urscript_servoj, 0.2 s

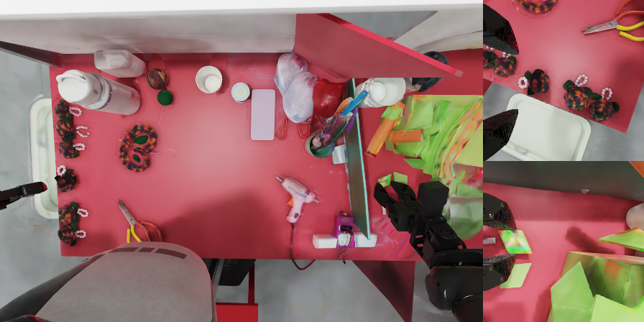R joints -74 -106 139 -96 -72 -5 8, 146 -582 25, 39 4 -92, 12 -99 1, 33. L joints -38 113 -79 -137 -44 -25 -41, 147 375 146, -3 -5 -100, -33 94 -4, 78. Camera 296 -203 848, -10 4 -99, -1 -100 -4
servoj([-1.2846, -1.8465, 2.4231, -1.6704, -1.2586, -0.0828, 0.1455]) # right
rq_move(163) # right
servoj([-0.6634, 1.9675, -1.3716, -2.3975, -0.7705, -0.4435, -0.7136]) # left
rq_move(40) # left

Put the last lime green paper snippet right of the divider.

servoj([-1.2843, -1.8445, 2.4236, -1.6652, -1.2599, -0.0775, 0.1518]) # right
rq_move(120) # right
